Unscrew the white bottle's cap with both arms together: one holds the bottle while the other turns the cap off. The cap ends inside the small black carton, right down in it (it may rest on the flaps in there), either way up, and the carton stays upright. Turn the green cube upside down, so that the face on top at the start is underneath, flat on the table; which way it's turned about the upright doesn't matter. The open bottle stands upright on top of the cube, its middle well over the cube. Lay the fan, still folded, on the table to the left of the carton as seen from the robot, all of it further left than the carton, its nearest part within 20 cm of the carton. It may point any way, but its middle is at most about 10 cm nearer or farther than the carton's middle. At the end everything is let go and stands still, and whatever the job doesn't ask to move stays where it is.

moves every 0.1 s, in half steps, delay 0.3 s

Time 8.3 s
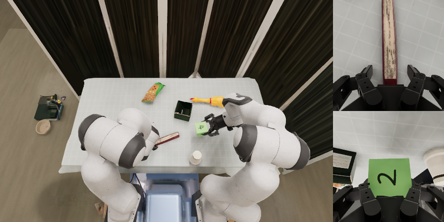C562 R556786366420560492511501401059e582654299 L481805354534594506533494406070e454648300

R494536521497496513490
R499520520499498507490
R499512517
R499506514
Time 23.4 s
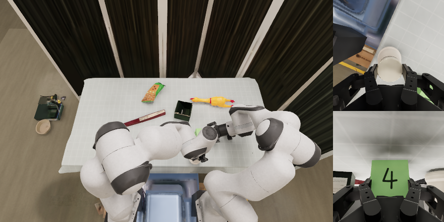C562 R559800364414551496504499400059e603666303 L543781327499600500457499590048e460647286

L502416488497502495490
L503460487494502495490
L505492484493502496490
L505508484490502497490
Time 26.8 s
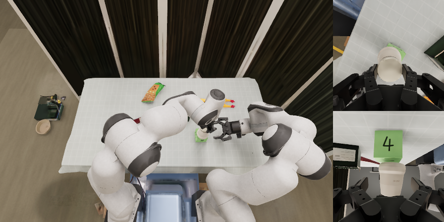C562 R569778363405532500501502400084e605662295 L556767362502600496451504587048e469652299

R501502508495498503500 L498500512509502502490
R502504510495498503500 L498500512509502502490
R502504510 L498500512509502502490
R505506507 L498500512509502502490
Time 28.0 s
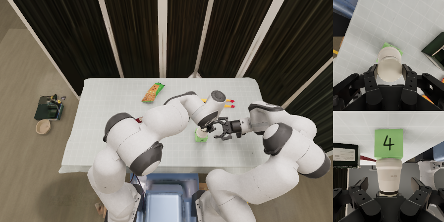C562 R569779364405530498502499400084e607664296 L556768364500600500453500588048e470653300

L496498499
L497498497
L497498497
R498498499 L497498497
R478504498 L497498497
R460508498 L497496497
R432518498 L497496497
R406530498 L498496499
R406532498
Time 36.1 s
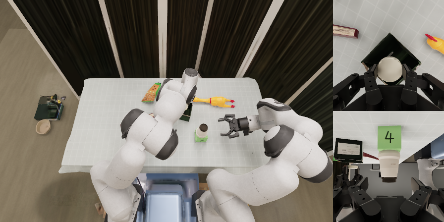C562 R577771364405531498502500400084e606662293 L530782408499600498587502549048e482667313

R494506501
R494506501 L497502500
R497506500 L494502501
R500506500 L494502501
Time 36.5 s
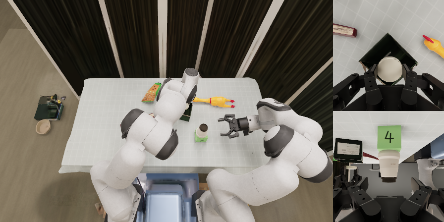C562 R577771364405531498502500400084e606662293 L531781409500600499586501552048e482667313

R502506501 L496500499
R502506501
R502506501
R499504502
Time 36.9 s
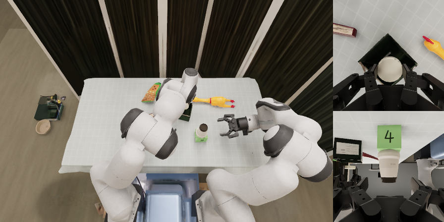C562 R577771364405531497503500400084e606662293 L530782409500600499585500553048e482667314

hold
hold
hold
hold
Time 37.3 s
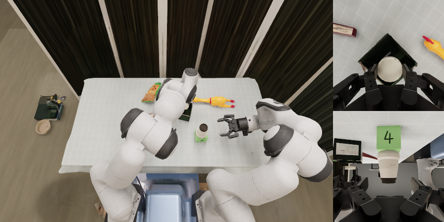C562 R576772364405530497502499400084e606662294 L530782409500600499585500552048e482667314

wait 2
L498510499
L498522499
L498536499
L500546500
L500552503
L502558507
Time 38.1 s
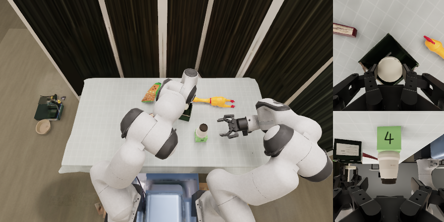C562 R576772364405530498502500400084e606662294 L530783408500600499585501552048e482667314

L504558508
L505556509
L505542509
L507528511
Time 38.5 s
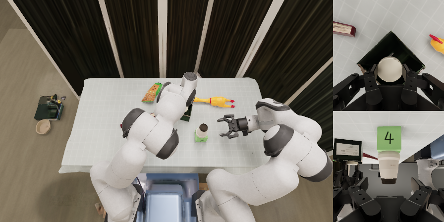C562 R576772364405530498503500400084e606662294 L529789407499600499585501552048e483669315

L508516509498500496514
L510510510499500494506
L510510510499500494506
L509510508
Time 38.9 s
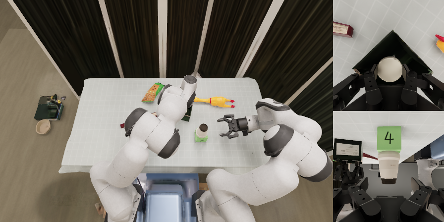C562 R576772364405530498503500400084e606662294 L529793407498600500586502552048e484670316

L508510506
L508510506
L508508506
L505506507
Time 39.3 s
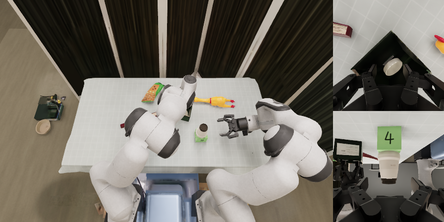C562 R576772364405530498503500400084e606662294 L529794408499600500585501552054e484671316

L503486505500500500490
L502464504500500500490
L500432503499500502490
L497402497
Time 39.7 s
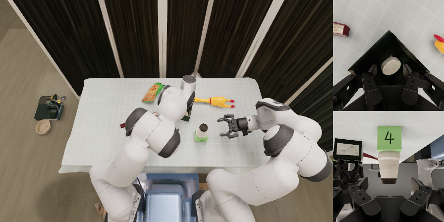C562 R576772364405530497503500400084e606662294 L530794408500600499586500552054e484671316

L492366491
L485338487
L480348484499500507540
L477370481501498508540
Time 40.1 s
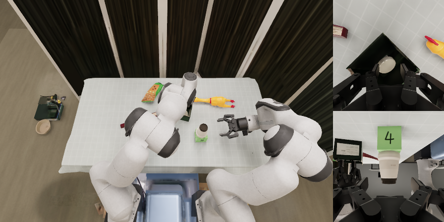C562 R576772364405530497503500400084e606662294 L533786411503600500586498552044e483669315

L476418478500496510540
L475458480500496510528
L476484483498496512515
L474494484500496513500
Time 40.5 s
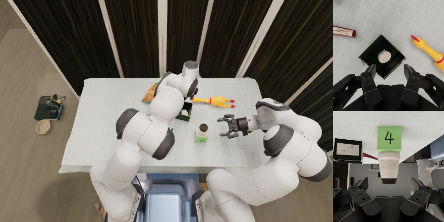C562 R576772364405530497503500400084e606662294 L533766411505600500586496550070e478663312

L474494484500496513500
L476494485500496513500
L480492486500496510500
L486492489501498506500
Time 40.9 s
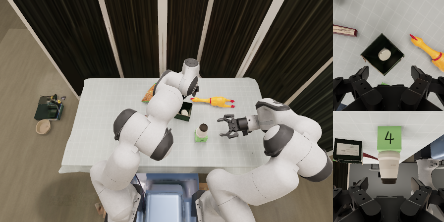C562 R576772364405530497503500400084e606662294 L533765410504600499586497551085e477662311

L489492491
L494492492
L495494493
L498496496
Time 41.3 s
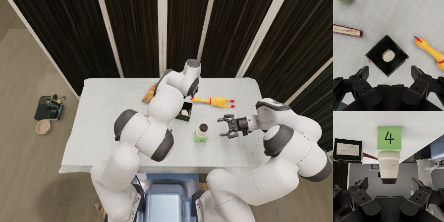C562 R576772364405530497503500400084e606662294 L531765409500600500585501552085e477662310

hold
hold
L503502503
L503502503
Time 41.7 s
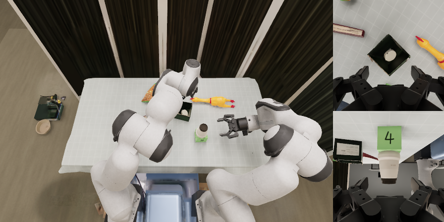C562 R576772364405530497503500400084e606662294 L530764408500600499585500552085e476661309

L503502503
L503502503
L503502503
L502502504
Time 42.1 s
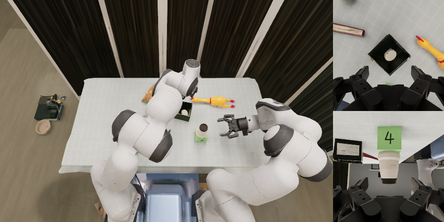C562 R577772364405530498502500400084e606662294 L530764408500600499585500552085e476661309

L502502504
L502502504
L502502504
L502502504
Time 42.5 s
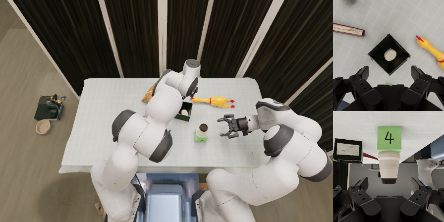C562 R577772364405530498503500400084e606662294 L530764408500600499585500552085e476661309

L502502504
L502502504
L502502504
L502502504
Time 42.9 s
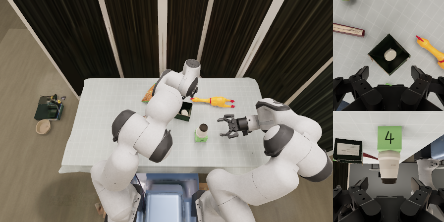C562 R577772364405530498502500400084e606662294 L530764408500600499585500552085e476661309

L502502504
L500502503
done
